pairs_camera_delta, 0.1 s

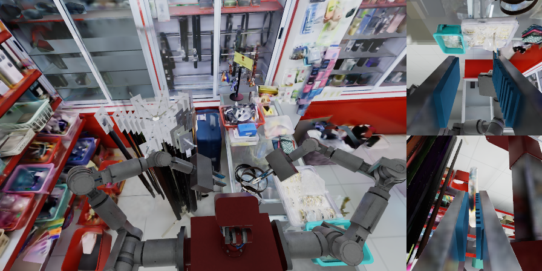R 316 219 983, -58 61 54, 39 79 -48, 6. L 85 201 825, 75 39 54, -5 -78 63, 29. Camera 1311, -3 -64 -77

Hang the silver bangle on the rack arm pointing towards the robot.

R: position x=-41 y=+1 z=-43 rotation rx=-4.5 ry=+1.8 rz=+9.8 grip=-6 | L: position x=+21 y=+4 z=+17 rotation rx=-0.4 ry=+1.9 rz=-1.7 grip=-1
